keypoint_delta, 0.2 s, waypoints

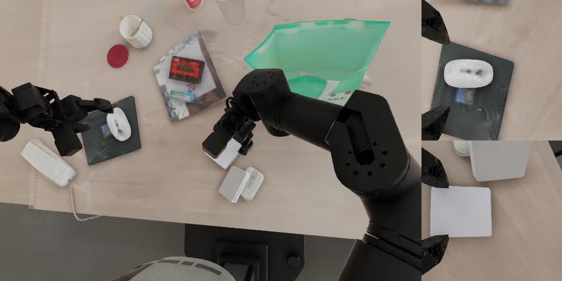R -166 841 65, -33 90 -28, -77 -8 64, 69. L -559 736 140, 0 100 0, -88 0 -48, 92. Camera 851, -26 96 9, 97 26 0

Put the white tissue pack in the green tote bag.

R501451500470497527533504475 L499500500502501501502499500
